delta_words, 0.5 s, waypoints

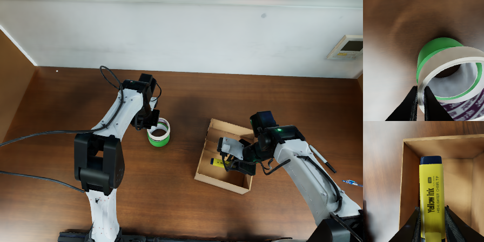R 166 710 190, -46 89 -4, 25 17 95, 25. L -131 764 356, 0 100 -1, 99 0 -12, 8. Camera 848, 0 89 45, 100 0 0

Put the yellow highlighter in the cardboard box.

R down 53 cw 1 close 4 L left 2 down 5 near 2 tipaway 0 close 4
